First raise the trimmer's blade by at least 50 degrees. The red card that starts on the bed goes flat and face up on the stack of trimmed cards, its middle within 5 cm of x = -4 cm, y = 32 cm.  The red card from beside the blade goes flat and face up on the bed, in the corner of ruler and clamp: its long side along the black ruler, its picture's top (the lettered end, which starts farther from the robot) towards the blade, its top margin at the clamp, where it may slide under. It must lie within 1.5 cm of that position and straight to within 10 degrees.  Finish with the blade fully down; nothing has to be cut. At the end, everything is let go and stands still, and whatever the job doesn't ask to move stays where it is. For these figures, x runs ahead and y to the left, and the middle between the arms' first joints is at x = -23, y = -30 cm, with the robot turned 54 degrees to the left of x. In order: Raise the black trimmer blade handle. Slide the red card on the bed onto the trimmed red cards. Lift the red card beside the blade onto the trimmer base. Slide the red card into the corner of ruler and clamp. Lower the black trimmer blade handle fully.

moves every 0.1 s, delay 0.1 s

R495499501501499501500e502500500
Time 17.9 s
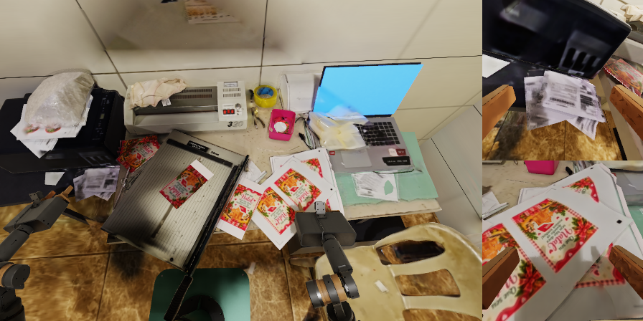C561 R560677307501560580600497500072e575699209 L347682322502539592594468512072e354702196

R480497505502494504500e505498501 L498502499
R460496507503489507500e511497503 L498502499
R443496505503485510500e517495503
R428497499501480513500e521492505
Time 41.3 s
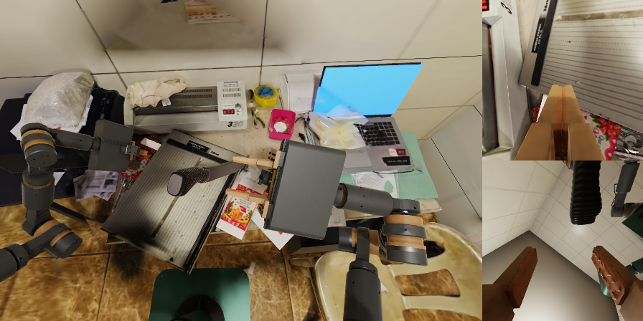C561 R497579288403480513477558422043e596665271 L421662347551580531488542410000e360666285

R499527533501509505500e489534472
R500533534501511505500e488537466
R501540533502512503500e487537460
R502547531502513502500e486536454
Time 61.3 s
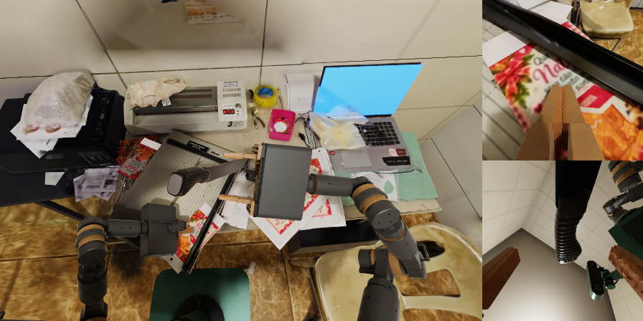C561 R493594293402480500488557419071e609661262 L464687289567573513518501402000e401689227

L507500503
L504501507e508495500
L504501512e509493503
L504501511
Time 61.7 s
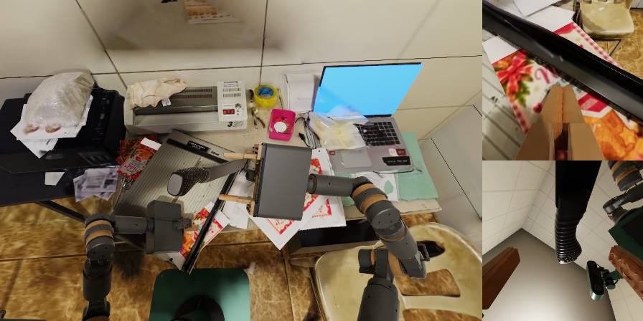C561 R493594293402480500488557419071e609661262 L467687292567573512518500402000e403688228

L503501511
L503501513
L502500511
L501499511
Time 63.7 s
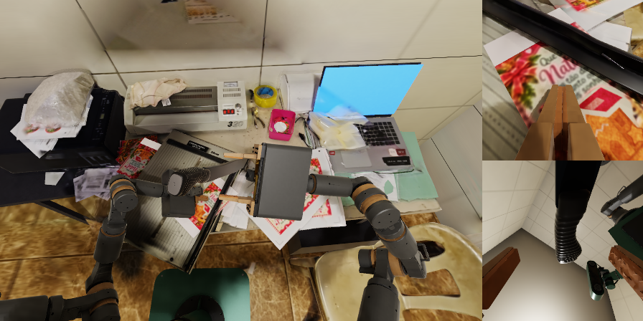C561 R493594293402480500488557419071e609661262 L473687317567573512518500402000e405679247

L502500511
L502500511
L502501513
L502500512
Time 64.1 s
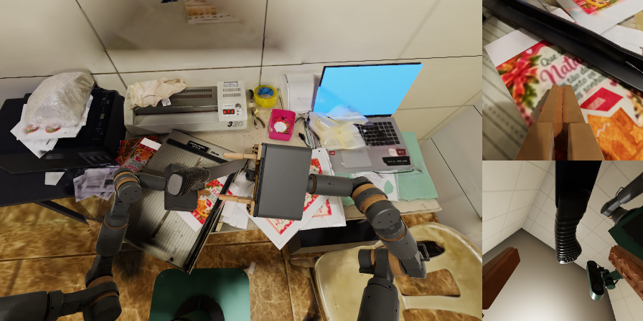C561 R493594293402480500488557419071e609661262 L474687322567573512518500402000e405677251

L502500510
L502501510e495498511
L502501509e494498510
L501500508
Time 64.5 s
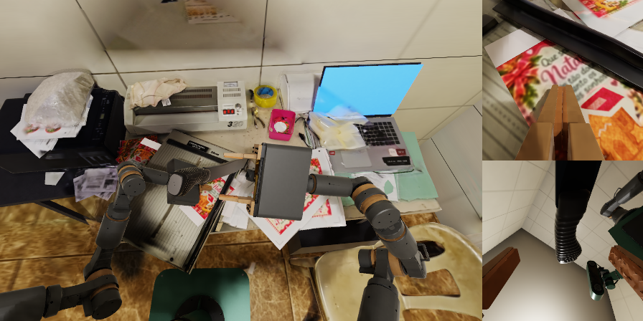C561 R493594293402480500488557419071e609661262 L475687326567573512517501402000e404674255

L500485504
L499471501
L501480501
L502495501
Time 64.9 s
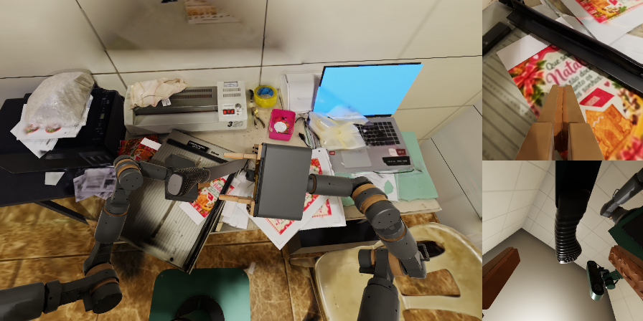C561 R493594293402480500488557419071e609661262 L474680327567573513518501402000e405672257

L502502500
L502502500
L500500500
L500500500
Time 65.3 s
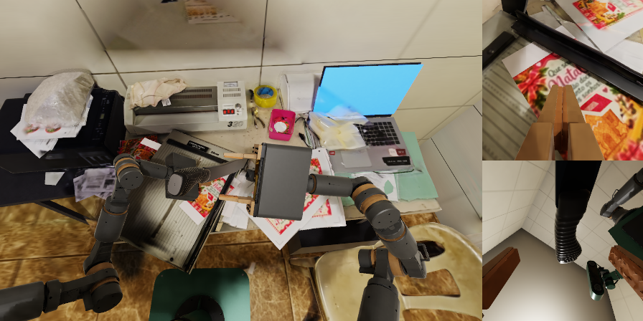C561 R493594293402480500488557419071e609661262 L475681327567573512518500402000e405672258

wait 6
L497500499500499501500e498503500
L491502496500496502500e491510499
L485503491501492503500e483518496
L481505483501491504500e476523494
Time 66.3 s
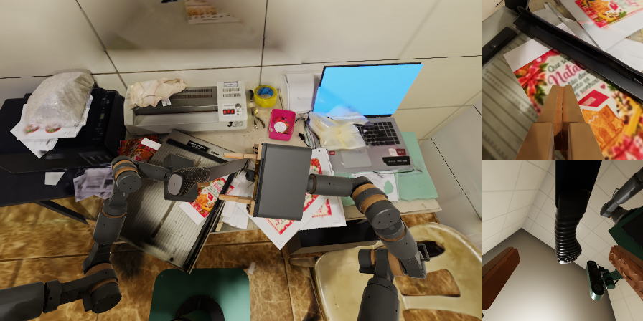C561 R493594293402480500488557419071e609661262 L471681325564575517525501403000e401675257

L481506474501492503500e473525492
L483506467500492502500e472525490
L487507463499494501500e474522490
L490507468499497500500e479517491
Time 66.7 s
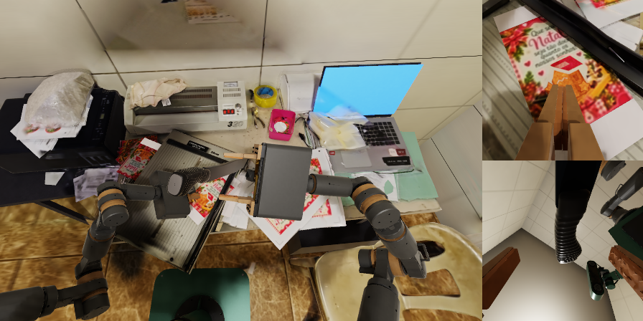C561 R493594293402480500488557419071e609661262 L465683312559577524536501407000e391684254

L494505479499498500500e487510493
L498502492e495504497
hold
hold
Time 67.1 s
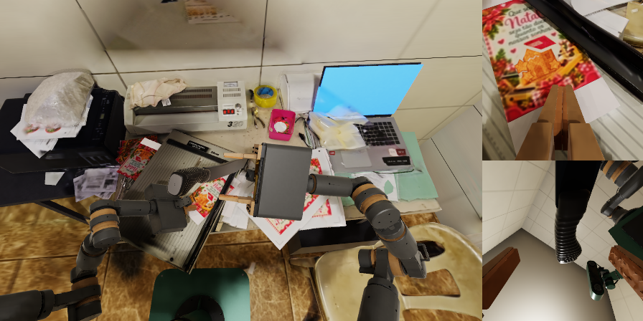C561 R493594293402480500488557419071e609661262 L463684306559577524538500407000e387688252

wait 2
L496501498
L494503496
L497508498
L500511500e504504488
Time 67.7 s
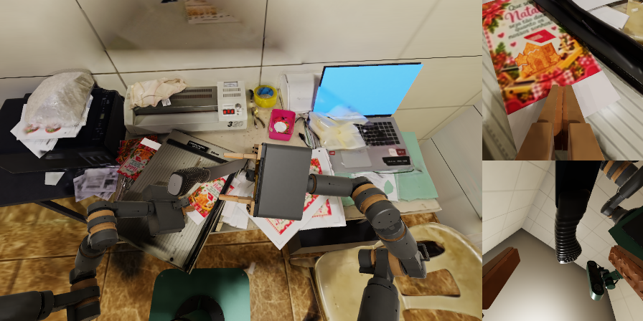C561 R493594293402480500488557419071e609661262 L462686306559577525538500408000e386689250

L500507500e506502490
hold
hold
hold
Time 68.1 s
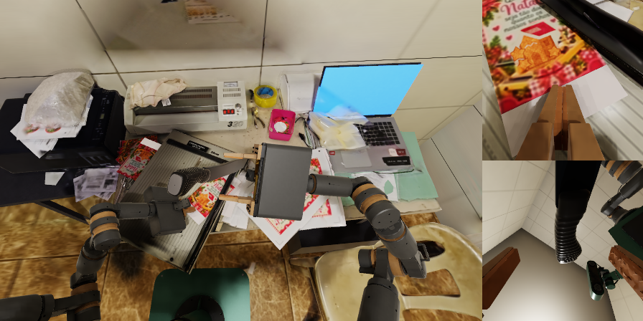C561 R493594293402480500488557419071e609661262 L462687306559577525538501407000e387690248

L497500505
L494500510
L495500508
L494500508
L492501510e503499499
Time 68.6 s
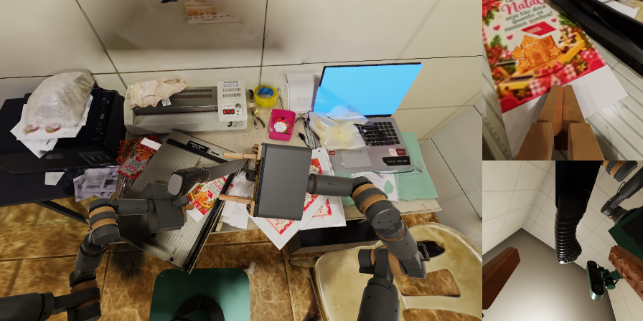C561 R493594293402480500488557419071e609661262 L460687309560577524538500407000e386689249

L493501507e505499497
L494500506
L491500509
L493500507
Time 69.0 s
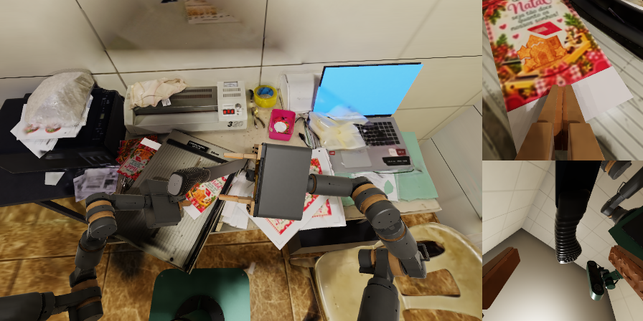C561 R493594293402480500488557419071e609661262 L457687312560576524538500407000e386689250

L492500507
L490500509
L493501507
L493501507
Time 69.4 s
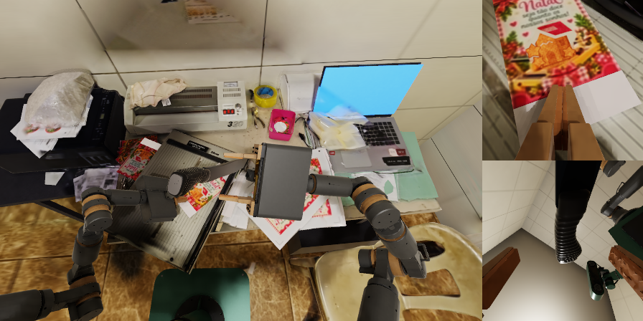C561 R493594293402480500488557419071e609661262 L454687315559577525538500407000e385689252

L491500509
L493500507
L493500507
L491500509
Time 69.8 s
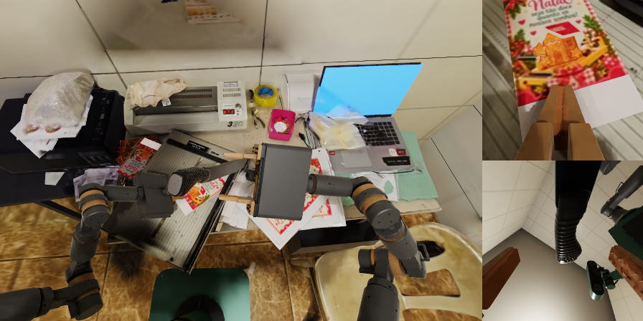C561 R493594293402480500488557419071e609661262 L451687318559577524538500407000e383688254

L493500507
L494501508
L492501510
L494500508
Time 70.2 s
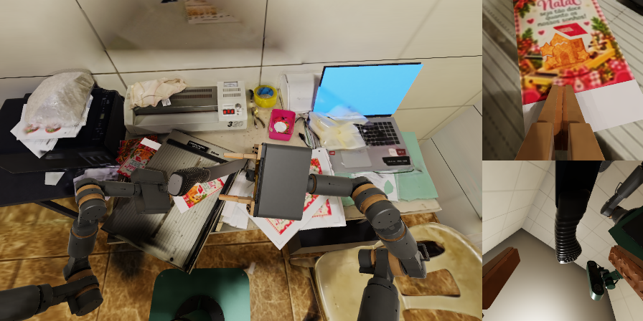C561 R493594293402480500488557419071e609661262 L447687322560576525537501407000e381688256

L494501508
L493501510
L494500508
L494500509
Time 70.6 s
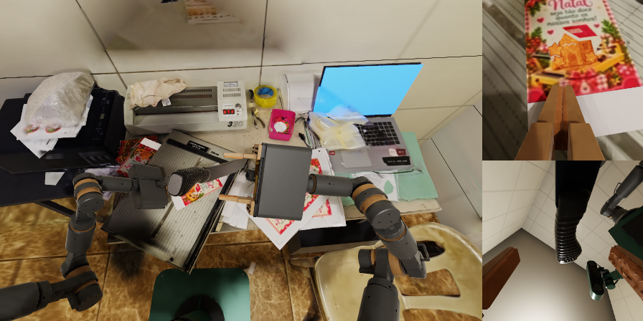C561 R493594293402480500488557419071e609661262 L445687325560576525538501407000e380687258

L493500511
L494500508
L494501509
L494500512
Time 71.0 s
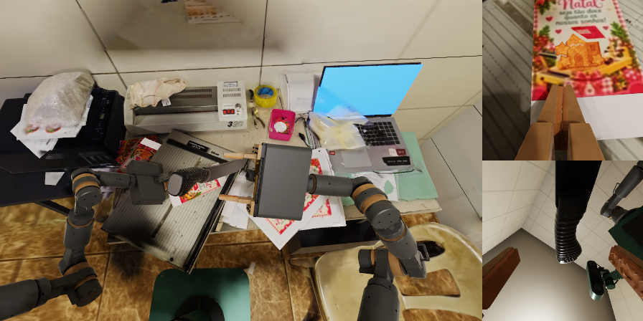C561 R493594293402480500488557419071e609661262 L443687329560577525537501407000e379686260

L495500509
L495500508
L495500511
L496500509
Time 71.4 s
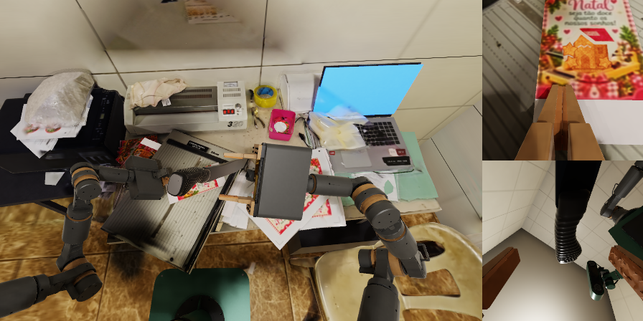C561 R493594293402480500488557419071e609661262 L441687333559577525538501407000e377684262

L496500509
L495501512
L496500509
L496500509
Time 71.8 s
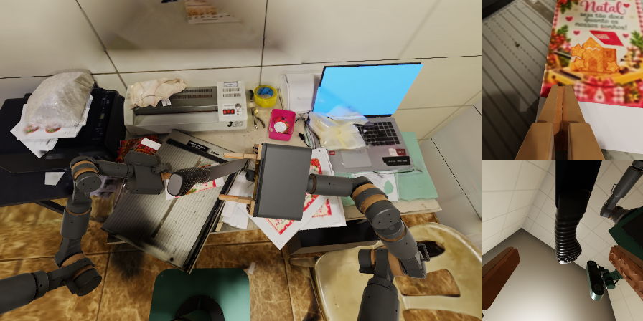C561 R493594293402480500488557419071e609661262 L439687337559577525538501407000e376683265

L496500512
L497500509
L498500509
L499501513
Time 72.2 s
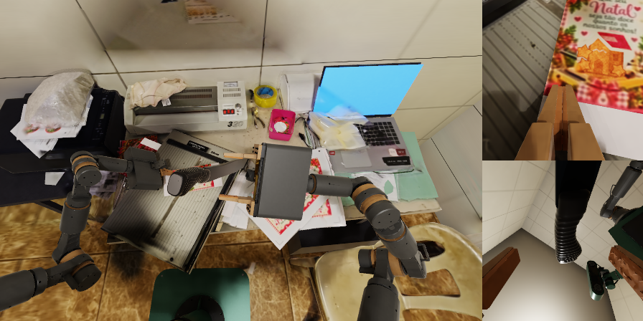C561 R493594293402480500488557419071e609661262 L438687342559577525538501407000e375681268

L500500509
L503500508
L507500510
L505500507
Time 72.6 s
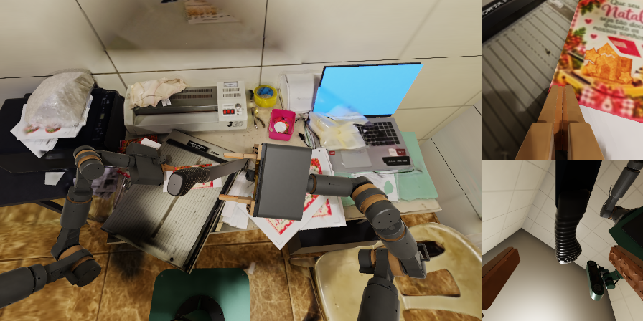C561 R493594293402480500488557419071e609661262 L439687346559577525538501407000e375679270

L506500506
L509499508
L506499506
L507500505
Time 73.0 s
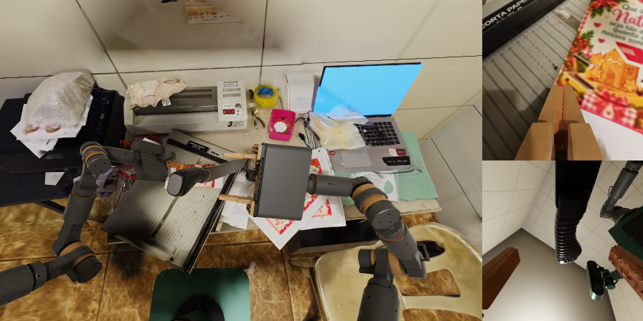C561 R493594293402480500488557419071e609661262 L442687349559577525538501407000e377676272

L510500508
L507500506
L506500505
L509500508
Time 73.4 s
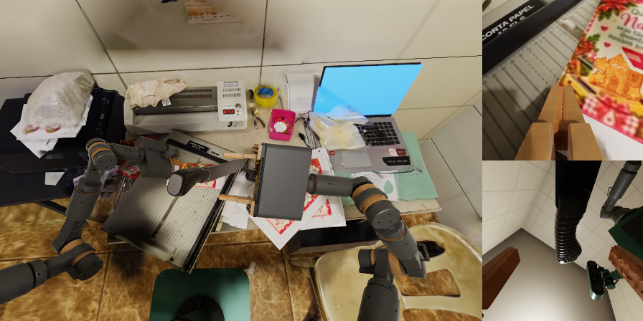C561 R493594293402480500488557419071e609661262 L445687352559577525538501407000e378674274

L507499506
L507499506
L509500508
L507500505
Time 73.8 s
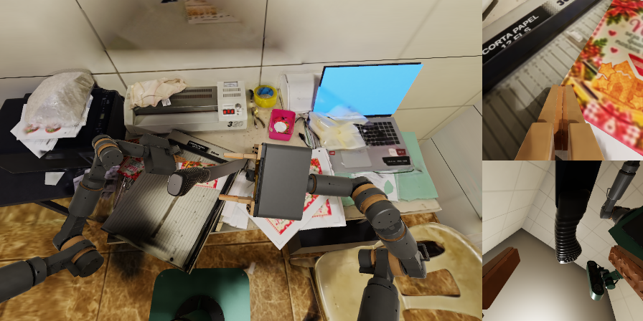C561 R493594293402480500488557419071e609661262 L449687355559577525538501407000e380671276

L507500506
L510501508
L507501506
L503499502
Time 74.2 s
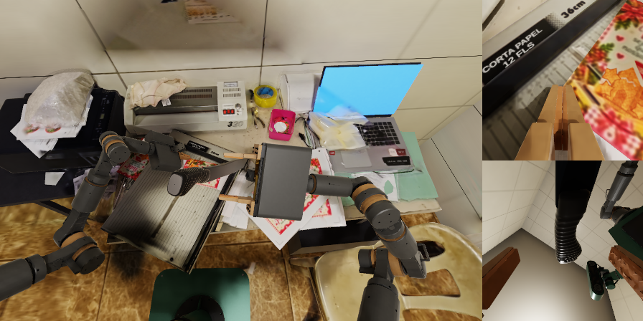C561 R493594293402480500488557419071e609661262 L452687357559577525538501407000e381669277

hold
L500486500
L500473500
L486466497
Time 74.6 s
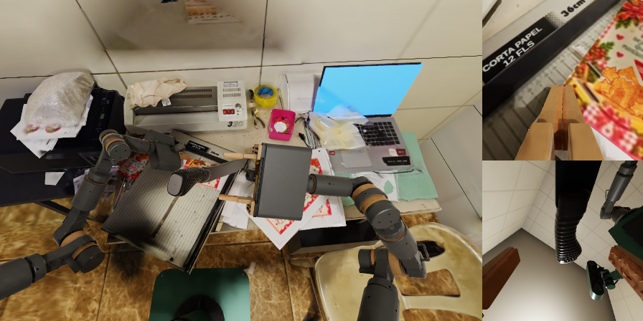C561 R493594293402480500488557419071e609661262 L451683357558578524538501408000e381667279

L471463494
L464464494
L461466494
L478481498
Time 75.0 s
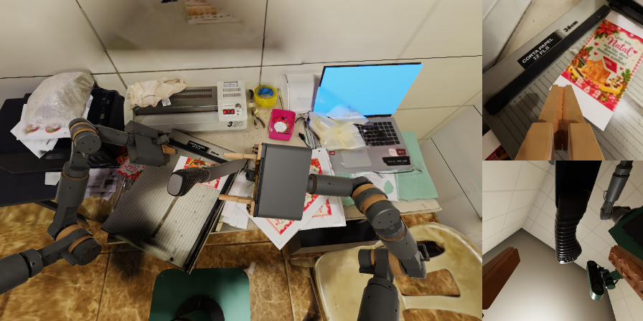C561 R493594293402480500488557419071e609661262 L437668353558578524537500407000e378665282

L497496501
L501501500
L501501500
L500500500
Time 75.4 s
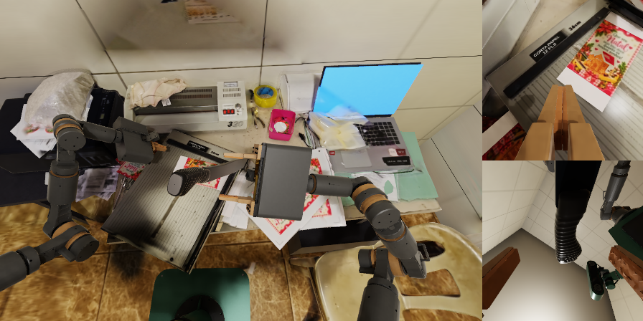C561 R493594293402480500488557419071e609661262 L435666354558577525538501408000e376665282

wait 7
L506511497e497507496
L520537489e491522486
L531556477e486532478
L525548475e488527481
